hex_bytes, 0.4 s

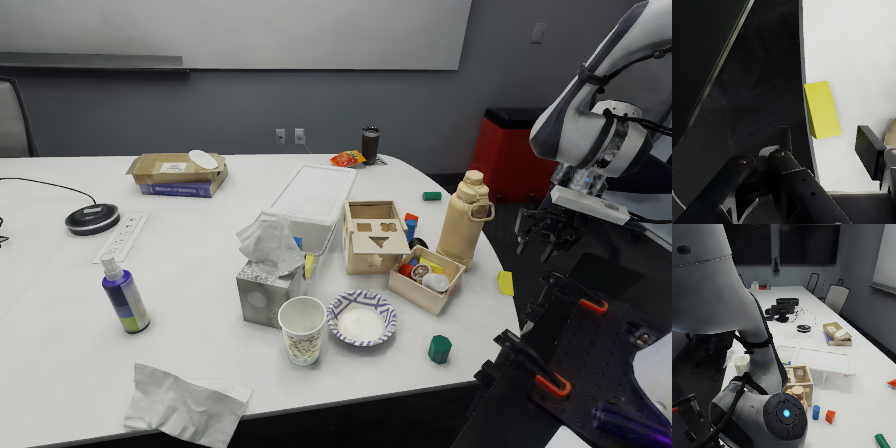R 477 504 622, -22 96 -16, -94 -17 30, 52. Camera 609, 2 57 82, 100 -3 0

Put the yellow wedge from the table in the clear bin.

7A58FB89C8BC80E73768D
